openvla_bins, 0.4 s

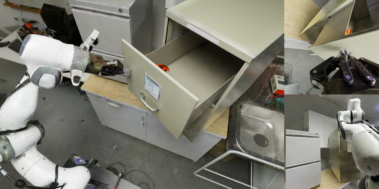R -63 -92 667, 79 15 60, 62 -20 -76, 0. Camera 1105, -1 -58 -81

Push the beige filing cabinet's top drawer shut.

157 108 142 129 130 129 0
